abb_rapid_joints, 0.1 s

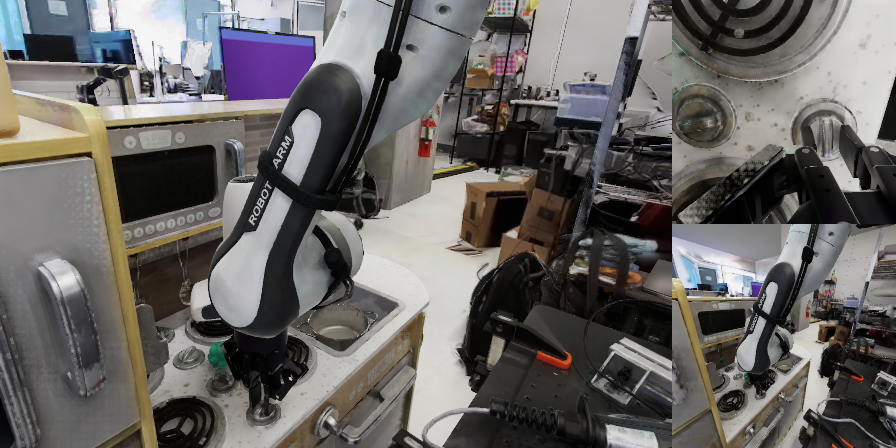R joints 12 59 -2 -101 5 160 -96, 602 105 25, 0 0 -100, -98 -21 0, 26. Camera 231 396 492, 60 -71 -36, -75 -66 4
MoveAbsJ [11.8,58.8,-1.8,-101.3,4.9,159.8,-95.5], vmax, fine, tool0;
g_MoveTo 25.8;

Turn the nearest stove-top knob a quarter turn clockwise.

MoveAbsJ [11.8,58.7,-1.8,-101.4,4.9,159.9,-95.5], vmax, fine, tool0;
g_MoveTo 23.0;
